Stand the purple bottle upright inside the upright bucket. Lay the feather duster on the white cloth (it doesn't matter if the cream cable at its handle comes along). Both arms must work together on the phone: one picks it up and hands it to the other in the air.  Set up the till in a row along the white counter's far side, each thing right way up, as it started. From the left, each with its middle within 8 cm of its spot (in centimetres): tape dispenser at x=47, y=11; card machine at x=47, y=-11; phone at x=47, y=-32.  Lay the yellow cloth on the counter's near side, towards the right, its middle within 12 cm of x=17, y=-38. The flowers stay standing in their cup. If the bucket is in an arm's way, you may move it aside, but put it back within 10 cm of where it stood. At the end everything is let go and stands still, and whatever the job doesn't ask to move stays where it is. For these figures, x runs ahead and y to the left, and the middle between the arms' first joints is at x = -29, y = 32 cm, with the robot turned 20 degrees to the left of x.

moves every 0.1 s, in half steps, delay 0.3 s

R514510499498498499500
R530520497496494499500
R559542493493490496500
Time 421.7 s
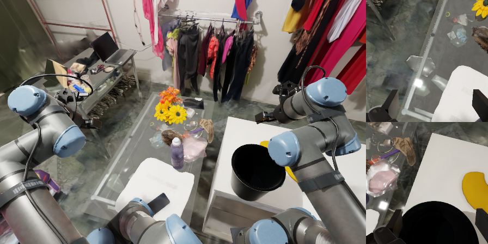C547 R594639374497587549600502503088 L408640365495588547600502506088

R579556492490486496500
R601570490487482494500
R610576490487480494500
R615580487485478492500
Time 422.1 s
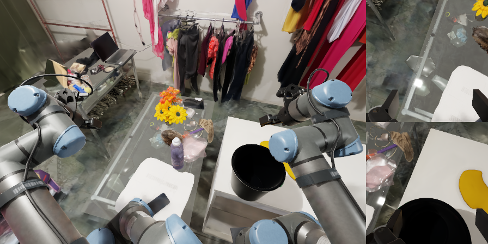C547 R601644373496589546600501507088 L408640365495588547600502506088

R615582487487478494500
R617580488484478494500
R617580488484480494500
R616578489484480494500
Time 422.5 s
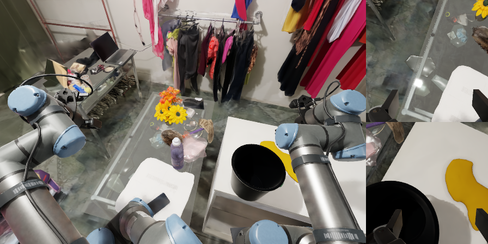C547 R621658371494593538598498520088 L408640365495588547600502506088

R614578488487480494500
R616578489487480494500
R617578488487478494500
R618580489485478492500
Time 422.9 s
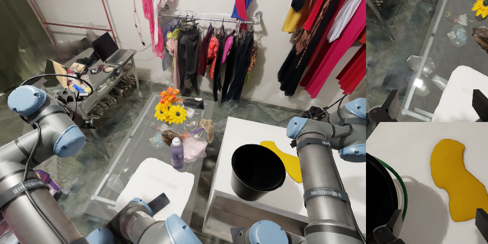C547 R642673369493596527594497533088 L408640365495588547600502506088

R617580488485478492500
R617580488485480492500
R618578486487480494500
R618578486487480494500
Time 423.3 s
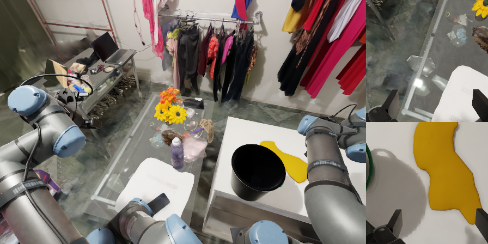C547 R664687366494598518588497547088 L408640365495588547600502506088

R618578486484480494500
R606572489487480494500
R596566491488482495500
R569546494493488496500
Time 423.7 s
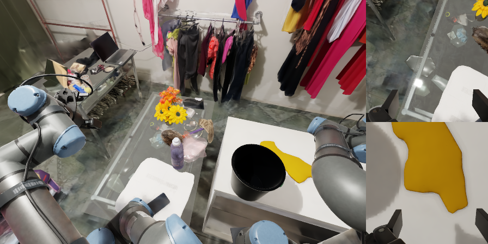C547 R685702364497600508582498558088 L408640365495588547600502506088

R549532495493492496500
R523514498
R511506499
hold
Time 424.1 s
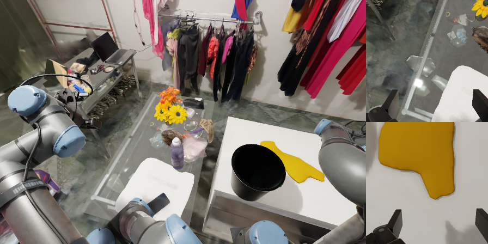C547 R701713362499600501575500566088 L408640365495588547600502506088

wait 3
R499520502 L511514494497504500500
R497538503 L520530489496510502500
R493576505 L544562474490520505500
R492600506500498500500 L557582468488526505500
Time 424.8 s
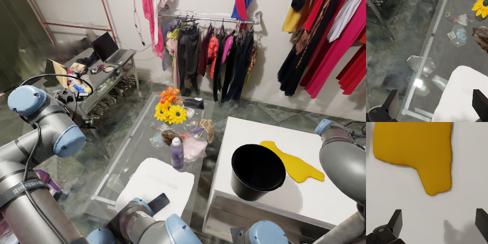C547 R703714362500600500574500567088 L408641365495588547600502506088

R490604505 L574602458483530507500
R493592502500496500500 L578610456483532507500
R496570502 L580616453482536508500
R497558500 L580616453483536507500
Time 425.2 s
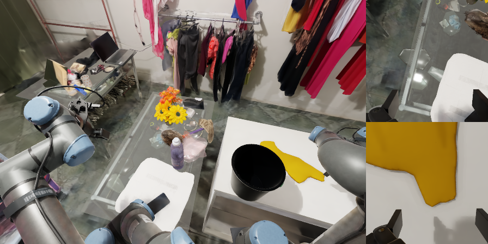C547 R702728363500600500574500567088 L416652361499591542600505493088

R497542500 L579614455482536508500
R497538500 L579614455483534507500
R499524502499500502478 L580614453482536508500
R499512502499500502478 L580614453483536507500
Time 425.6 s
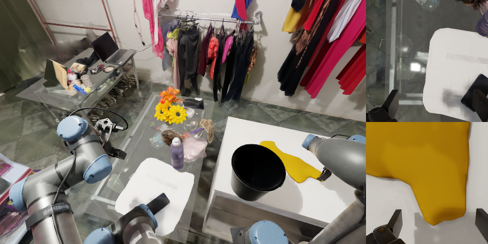C547 R702741363500600500573500568088 L431673352503595531595507471088

R500502500500500500478 L580614453482536508500
R498502499500500500494 L579616455481534507500
L580616453481534507500
L580616453481536507500
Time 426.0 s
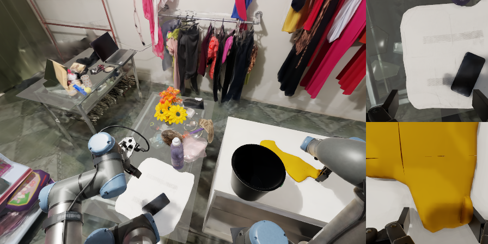C547 R702744363500600500573500568069 L446694344504598520586507449088

L572606457483532507500
L565596462485530505500
L546570471489520504500
L534550479492516503500
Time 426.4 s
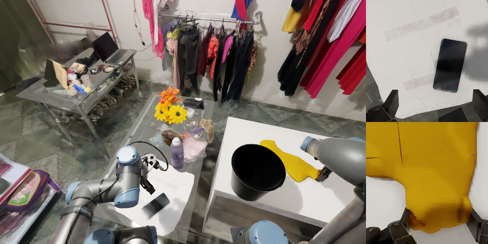C547 R702744364500600500573500568067 L461716335502600507572503430088

L514522491497506503500
L507510495
hold
hold
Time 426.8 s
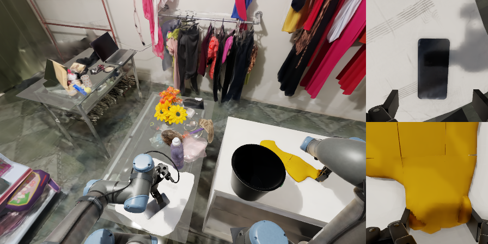C547 R702744364500600500573500568067 L469728331500600500562500422088

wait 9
R508502485 L503516503
R517502472 L506532505
R539502446 L511564509
R551502430 L515586513
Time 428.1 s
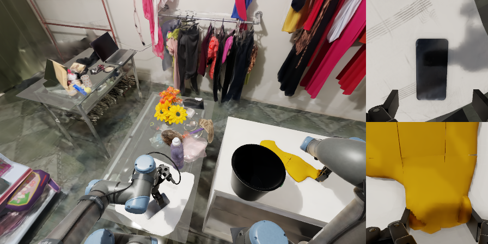C547 R702744363500600500573500568067 L470729330500600500562500421088

R568502410 L518598513
R571502403 L516594512498502499500
R577504397 L512574508
R577504397 L507556504
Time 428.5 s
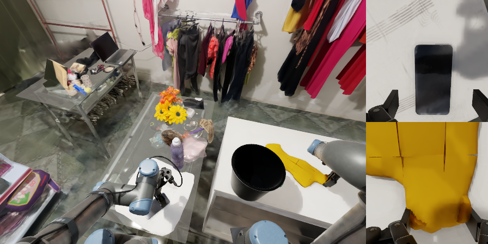C547 R709744354500600500573500568066 L472741332500600500562500421088

R577504397 L504542501
R575502399 L503540500
R567504408 L503536500
R558504418 L502530501
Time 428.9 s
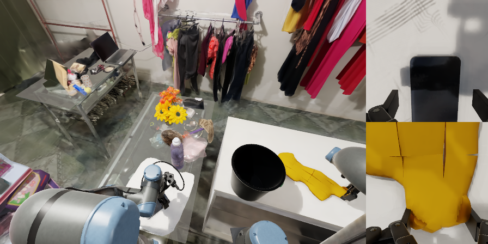C547 R724744336500600500573500568065 L473754334500600500561500421088

R543502442 L502518501
R530502457 L500508500
R511502481500500500522 L500500500500500500460
R504502493500500500522 L500500500500500500460
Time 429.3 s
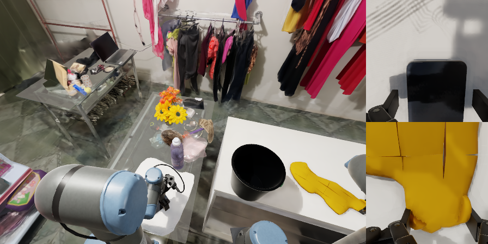C547 R736744320500600500573500568066 L474760334500600500561500421088

R498502499500500500522 L502500501500500500460
R500500500500500500509 L502500501500500500473
L502500501500500500473
L500500500500500500473
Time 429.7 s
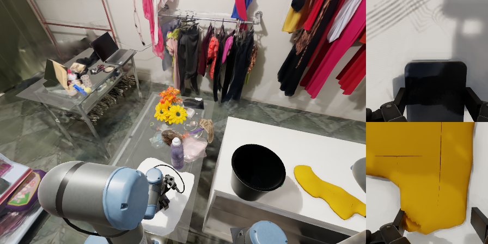C547 R738744316500600500573500568083 L474761334500600500561500421072

hold
hold
hold
hold
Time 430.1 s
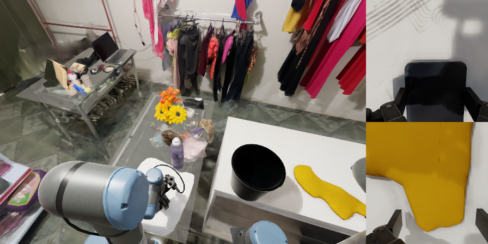C547 R738744316500600500573500568088 L474761334500600500561500421072

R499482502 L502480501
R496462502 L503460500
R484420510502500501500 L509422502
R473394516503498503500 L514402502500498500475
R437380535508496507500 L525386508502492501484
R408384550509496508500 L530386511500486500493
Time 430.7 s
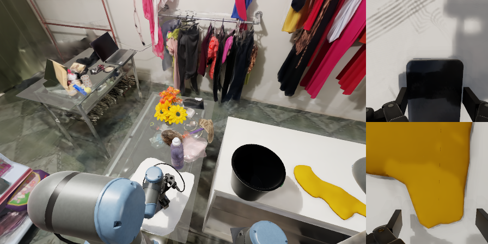C547 R738740316500600500573500568088 L474756333500600499561499421064

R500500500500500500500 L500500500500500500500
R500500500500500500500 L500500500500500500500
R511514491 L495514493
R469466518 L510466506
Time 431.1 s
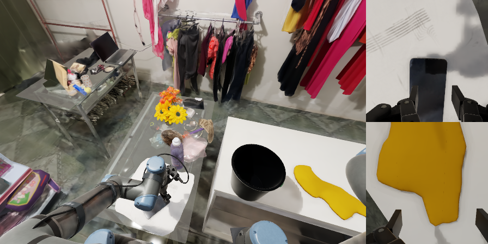C547 R727721322496600503572500570088 L478738335500600499565500424044

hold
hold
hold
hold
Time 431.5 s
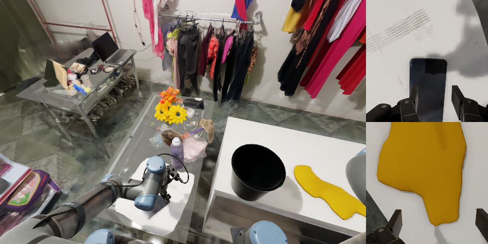C547 R728722321496600503572501570088 L478739334500600499564499424044

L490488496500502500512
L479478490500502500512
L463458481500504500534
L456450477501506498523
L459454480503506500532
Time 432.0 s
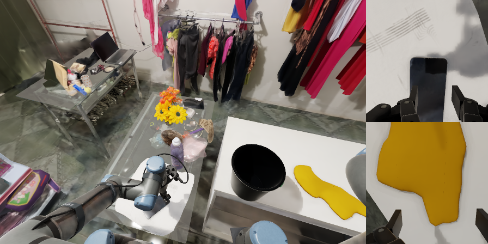C547 R728722321496600503572501570088 L477738334500600499564500423049

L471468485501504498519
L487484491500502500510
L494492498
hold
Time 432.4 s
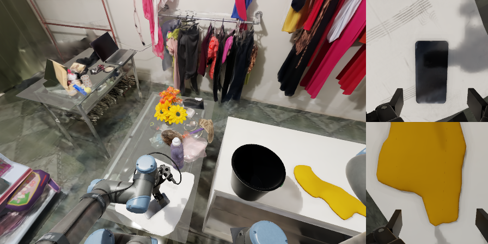C547 R728722321496600503572501570088 L470730331500600500561500421082

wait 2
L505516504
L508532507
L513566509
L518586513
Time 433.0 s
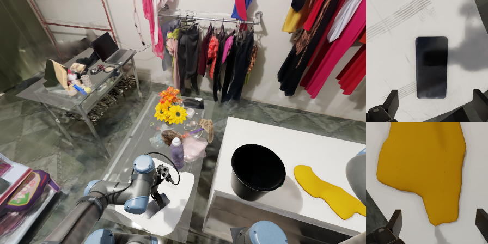C547 R728722321496600503572501570088 L469729330500600500561500421088

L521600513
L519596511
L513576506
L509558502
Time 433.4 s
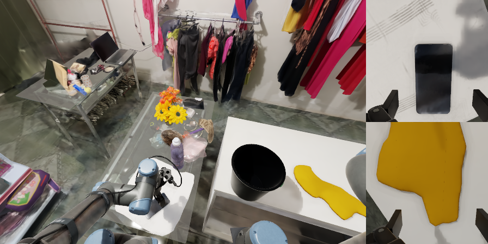C547 R728722321496600503572501570088 L471740332500600500561500421088

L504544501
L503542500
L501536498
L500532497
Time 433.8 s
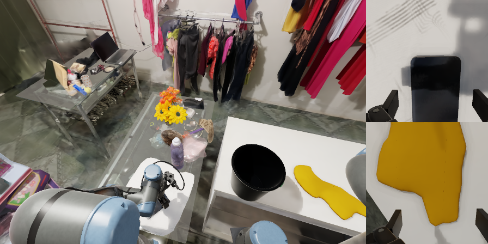C547 R728722321496600503572501570088 L474754334500600500561500421088

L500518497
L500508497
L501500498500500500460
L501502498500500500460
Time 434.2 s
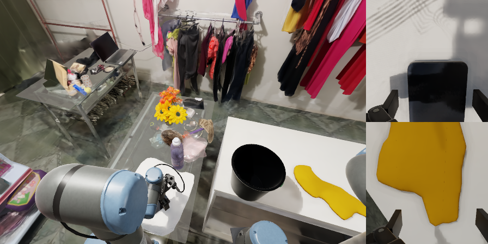C547 R728722321496600503572501570088 L474760334500600500561500421088

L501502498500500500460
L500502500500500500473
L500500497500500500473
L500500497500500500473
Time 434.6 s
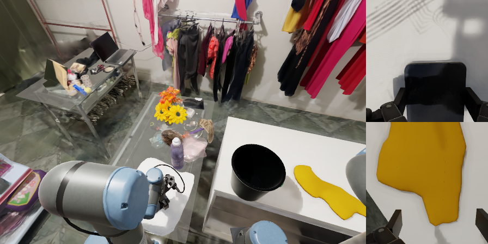C547 R728722321496600503572501570088 L474761334500600500561500421072

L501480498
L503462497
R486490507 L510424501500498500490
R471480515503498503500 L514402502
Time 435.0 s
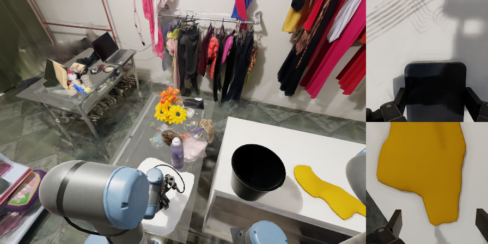C547 R728722321496600503572501570088 L474761334500600500561500421072

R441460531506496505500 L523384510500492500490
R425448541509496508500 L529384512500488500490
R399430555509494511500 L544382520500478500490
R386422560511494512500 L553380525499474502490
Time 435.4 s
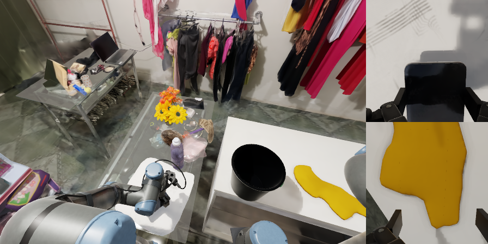C547 R725720323495600504571501570088 L476747334500600499562500421072

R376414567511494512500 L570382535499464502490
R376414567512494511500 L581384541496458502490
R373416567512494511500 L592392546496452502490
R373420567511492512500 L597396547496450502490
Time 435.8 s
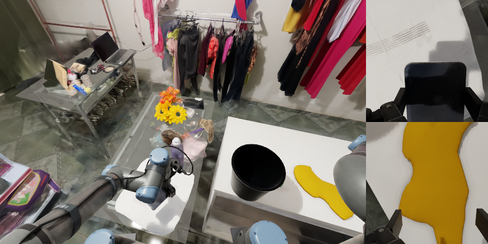C547 R706708333488599510569501572088 L484725337499600498572499431072

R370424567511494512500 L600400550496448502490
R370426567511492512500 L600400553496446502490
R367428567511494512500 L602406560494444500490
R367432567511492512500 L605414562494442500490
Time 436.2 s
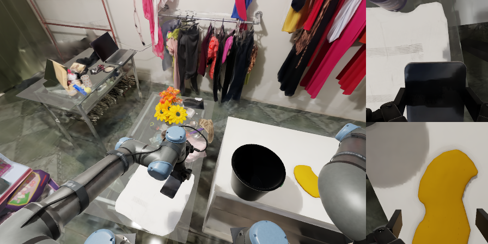C547 R683693345480597516566501575088 L500705346499600496590499456072

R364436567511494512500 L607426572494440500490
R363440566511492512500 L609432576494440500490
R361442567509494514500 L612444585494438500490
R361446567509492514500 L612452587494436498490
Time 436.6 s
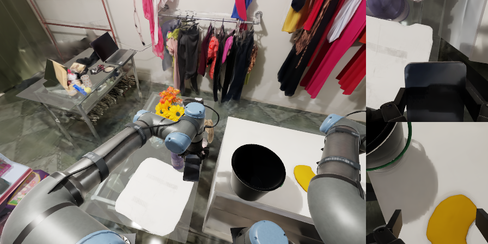C547 R659680358472593522562501578088 L519688357501600492600499491072

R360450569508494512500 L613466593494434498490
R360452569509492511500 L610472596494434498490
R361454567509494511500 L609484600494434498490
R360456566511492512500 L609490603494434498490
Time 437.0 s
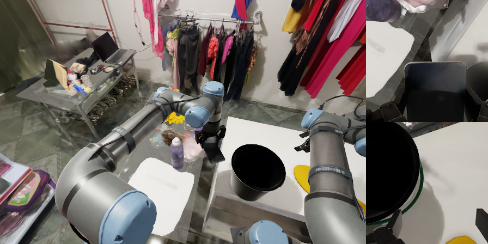C547 R633669370463589526559501581088 L540678373505599490595499531072

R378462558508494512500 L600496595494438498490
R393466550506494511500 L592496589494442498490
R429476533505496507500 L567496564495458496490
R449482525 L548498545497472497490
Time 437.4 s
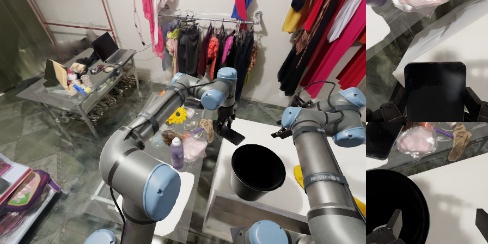C547 R608661383456585529555500583088 L560675392511599490573499568072

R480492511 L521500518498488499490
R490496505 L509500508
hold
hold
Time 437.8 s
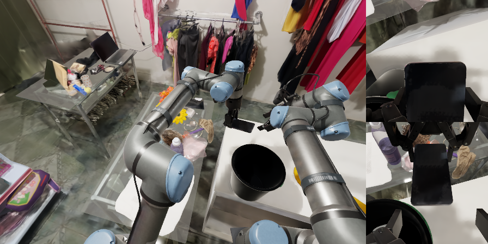C547 R595657389451582530553500585088 L571674403515598491554500584072

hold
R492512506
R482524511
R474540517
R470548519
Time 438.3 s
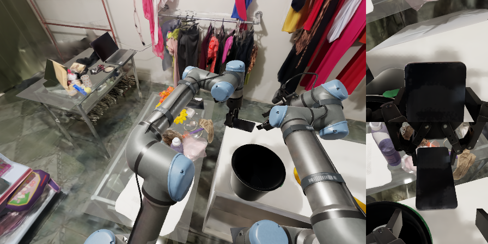C547 R594657390451582530553500585088 L572674404515598490553500585072

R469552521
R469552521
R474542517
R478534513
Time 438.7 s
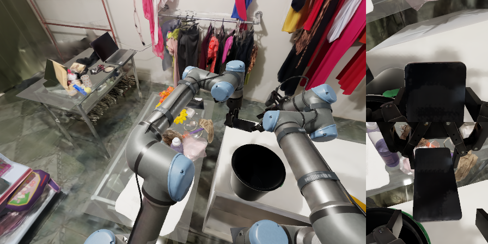C547 R590663393451582531553500585088 L572674404515598490553500585072

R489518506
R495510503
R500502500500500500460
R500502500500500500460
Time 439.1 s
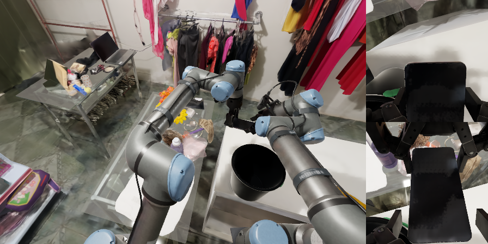C547 R585670396451582531553500585088 L572674404515598490553500585072

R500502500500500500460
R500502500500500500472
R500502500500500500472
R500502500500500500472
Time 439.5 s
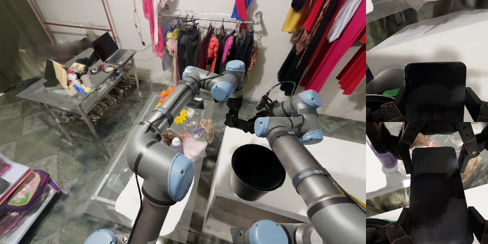C547 R585671396451582531553500585072 L572674404515598491553500585072

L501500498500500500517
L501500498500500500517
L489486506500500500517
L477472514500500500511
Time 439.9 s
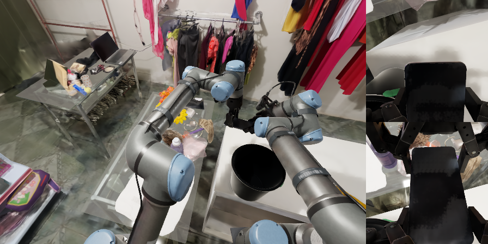C547 R585671396451582531553500585072 L572674404515598491553500585072

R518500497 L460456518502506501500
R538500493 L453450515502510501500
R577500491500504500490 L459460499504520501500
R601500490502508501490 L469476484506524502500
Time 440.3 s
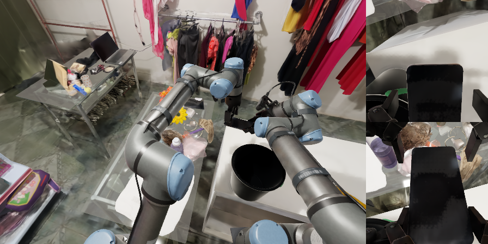C547 R585672396452582531553500585072 L569670405515598491553500585088

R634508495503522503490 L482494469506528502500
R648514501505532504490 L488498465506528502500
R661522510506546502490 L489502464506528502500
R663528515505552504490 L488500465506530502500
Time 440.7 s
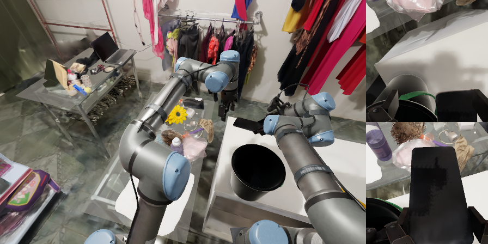C547 R600672394453582533556500583072 L563664404513599492563498577088

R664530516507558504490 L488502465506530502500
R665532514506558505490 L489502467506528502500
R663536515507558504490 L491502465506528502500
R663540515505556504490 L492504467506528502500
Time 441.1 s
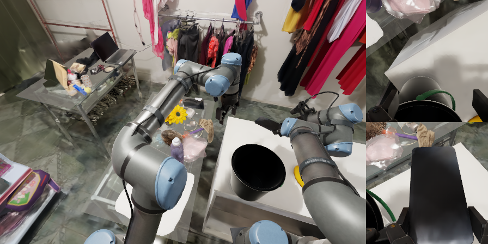C547 R629676396463579548578499563072 L561663398511599493577496564088

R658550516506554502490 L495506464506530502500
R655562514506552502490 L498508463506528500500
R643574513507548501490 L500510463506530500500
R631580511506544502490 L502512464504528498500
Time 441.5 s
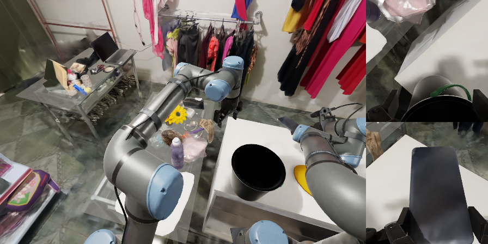C547 R659683399481577562595499531072 L559663391508600495587495549088

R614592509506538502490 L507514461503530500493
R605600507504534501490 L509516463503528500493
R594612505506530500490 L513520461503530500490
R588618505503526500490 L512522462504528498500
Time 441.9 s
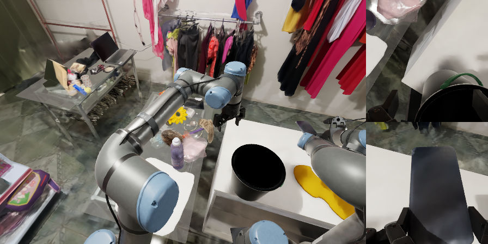C547 R685697401500574567600500501072 L559664385508600497595493532088

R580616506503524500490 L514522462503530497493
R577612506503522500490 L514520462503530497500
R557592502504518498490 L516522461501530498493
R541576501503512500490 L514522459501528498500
